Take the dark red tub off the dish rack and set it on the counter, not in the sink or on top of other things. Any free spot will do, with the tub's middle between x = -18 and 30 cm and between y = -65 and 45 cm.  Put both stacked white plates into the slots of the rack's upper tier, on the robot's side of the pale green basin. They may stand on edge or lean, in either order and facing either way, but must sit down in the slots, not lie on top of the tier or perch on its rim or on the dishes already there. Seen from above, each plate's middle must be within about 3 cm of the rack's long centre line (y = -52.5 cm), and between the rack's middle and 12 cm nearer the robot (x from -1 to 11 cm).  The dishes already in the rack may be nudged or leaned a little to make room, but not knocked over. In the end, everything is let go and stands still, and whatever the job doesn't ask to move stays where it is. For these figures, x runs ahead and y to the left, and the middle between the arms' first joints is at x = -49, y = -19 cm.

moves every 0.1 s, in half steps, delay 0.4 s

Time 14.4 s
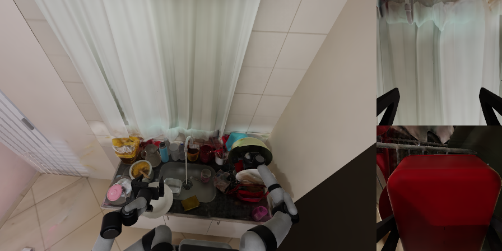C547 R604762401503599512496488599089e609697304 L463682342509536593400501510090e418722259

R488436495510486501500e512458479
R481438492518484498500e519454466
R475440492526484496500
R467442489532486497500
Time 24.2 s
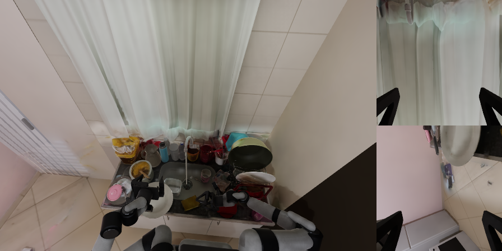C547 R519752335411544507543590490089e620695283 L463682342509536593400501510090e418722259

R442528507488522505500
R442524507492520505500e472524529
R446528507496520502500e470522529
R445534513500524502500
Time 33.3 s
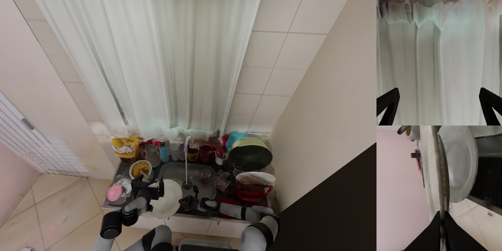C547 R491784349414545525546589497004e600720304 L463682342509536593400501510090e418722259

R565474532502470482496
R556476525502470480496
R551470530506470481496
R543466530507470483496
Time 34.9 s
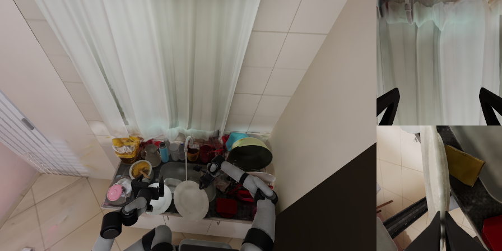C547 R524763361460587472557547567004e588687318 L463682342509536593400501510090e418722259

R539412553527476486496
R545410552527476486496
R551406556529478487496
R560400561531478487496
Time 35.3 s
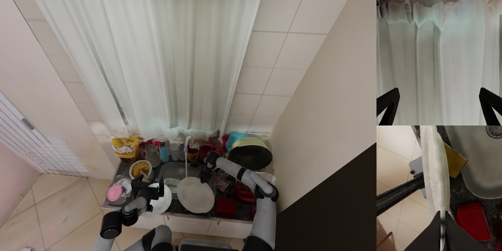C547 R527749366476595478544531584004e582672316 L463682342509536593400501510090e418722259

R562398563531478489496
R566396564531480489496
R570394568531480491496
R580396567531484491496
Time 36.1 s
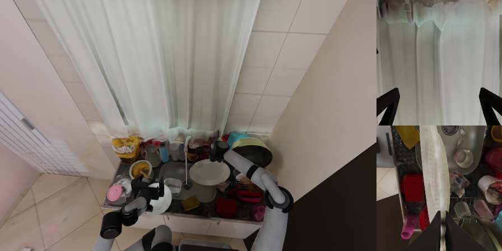C547 R542716384497600506504494600004e582652302 L463682342509536593400501510090e418722259

R586480518508510501496
R592482516506514503496
R602482515506516503496
R577484513506514501496
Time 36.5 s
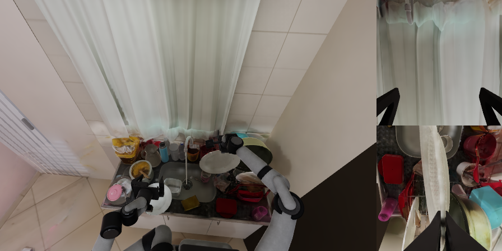C547 R556705391501599517496483599004e587650298 L463682342509536593400501510090e418722259

R575486511506514501496
R579486511506512503496
R593490512506514503496
R581484511508516501496
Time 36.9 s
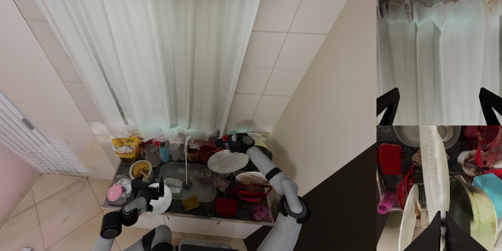C547 R569704392501599516500484599004e591651295 L463682342509536593400501510090e418722259

R575488509506512501496
R577492509506508503496
R585498510506510503496
R597498511506512501496
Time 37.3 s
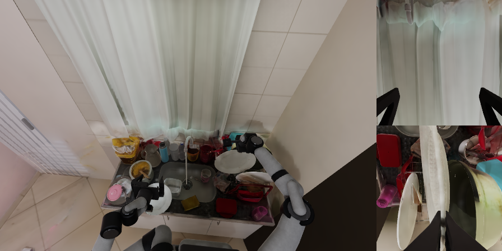C547 R581705392502599516504484599004e594652294 L463682342509536593400501510090e418722259

R591496512508508501496
R577496509508506503496
R555492507506508503496
R551488507508508503496
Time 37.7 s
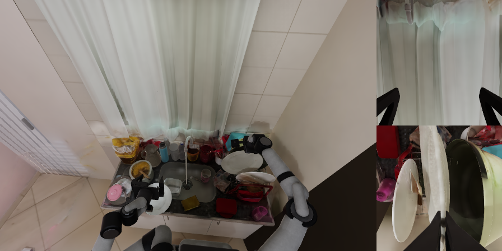C547 R592708392503599514505485599004e597654293 L463682342509536593400501510090e418722259

R547486510508506503496
R551488509508508501496
R551488507508508501496
R541486506508506503496
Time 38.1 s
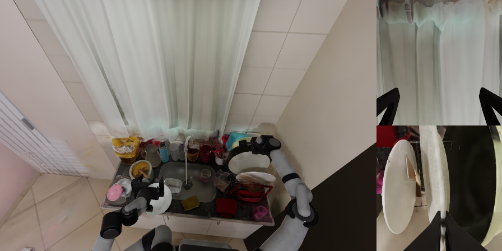C547 R602711392503599514506486599004e599656293 L463682342509536593400501510090e418722259

R537484507508506503496
R539484507508508501496
R539486507508508501496
R537484507508508503496
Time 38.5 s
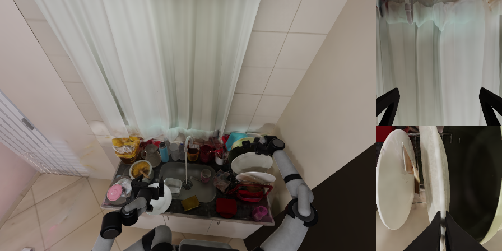C547 R607712393502599514506486599004e600658294 L463682342509536593400501510090e418722259

R533482507508508503496
R529480505508506501496
R525480506508506501496
R523480506508506503496
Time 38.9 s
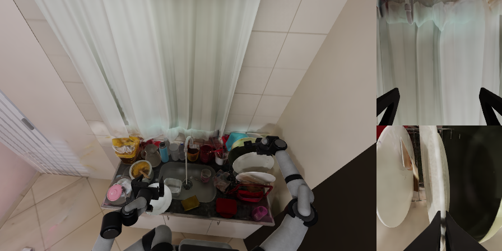C547 R610713393502599514506486599004e601659294 L463682342509536593400501510090e418722259

R523480506508508503496
R523480506508508501496
R516484503506506501496
R509486505
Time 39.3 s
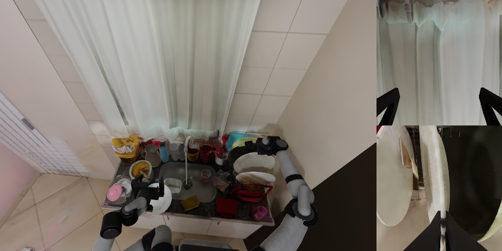C547 R611713393502599514506486599004e601659294 L463682342509536593400501510090e418722259

R502492504
R502496502
hold
hold
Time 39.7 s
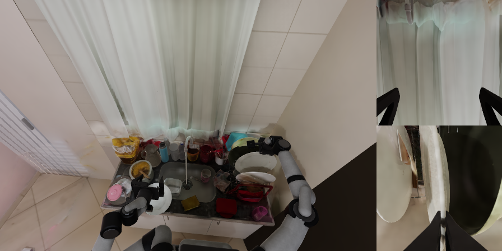C547 R614712393502599515508485598004e601659294 L463682342509536593400501510090e418722259

hold
R498506502
R498512502
R498514502
R498520500
R498524500500500500496
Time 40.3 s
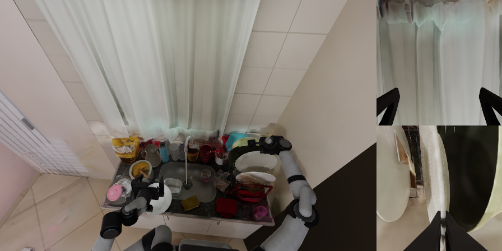C547 R614711394502599517509483598004e601659294 L463682342509536593400501510090e418722259

R498522498
R498522496
R500522498
R500522498
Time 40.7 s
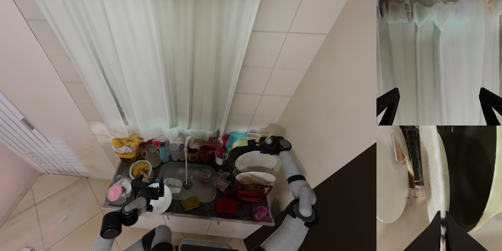C547 R614712394502598518509482598004e601659294 L463682342509536593400501510090e418722259

R498524496
R498524496
R500522496
R502522496
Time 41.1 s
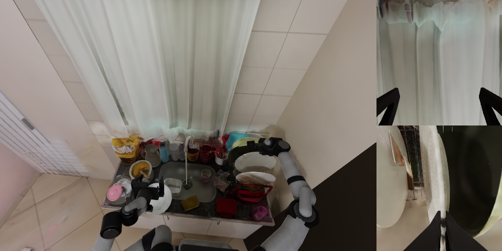C547 R614714394502598519509481598004e602659294 L463682342509536593400501510090e418722259

R500524496
R500522496
R498524496
R498522498
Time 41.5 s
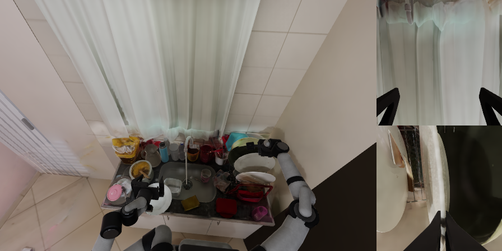C547 R614717394502598519509481598004e602660294 L463682342509536593400501510090e418722259

R500522496
R500524496
R500524496
R498522496
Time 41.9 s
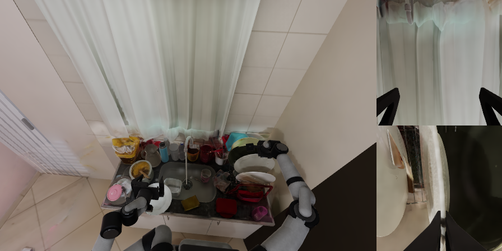C547 R614720394502598519509481598004e603661294 L463682342509536593400501510090e418722259

R498522496
R498520496
R498522498
R498524498
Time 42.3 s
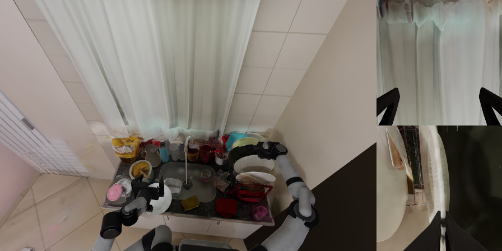C547 R614722394502598519509481598004e603661294 L463682342509536593400501510090e418722259

R498524496
R496526496
R494522499
R494520499
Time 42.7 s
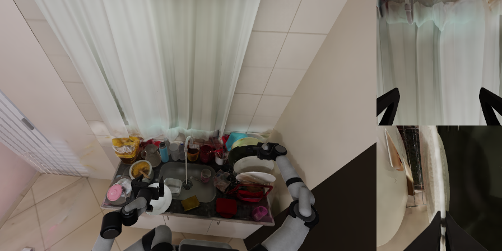C547 R614724394502598519510481598004e603662294 L463682342509536593400501510090e418722259

R496520496
R496520496
R496520496
R496516498
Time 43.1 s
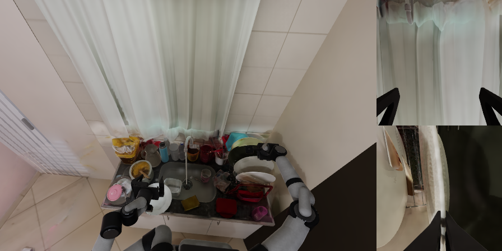C547 R615725394503598519510480598004e604662294 L463682342509536593400501510090e418722259

R498516498
R500500500500500500496
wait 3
R500502498500500500520
R500502498500500500520
R498502498498500500515
hold
R504502498
hold
hold
R503498506512500499500
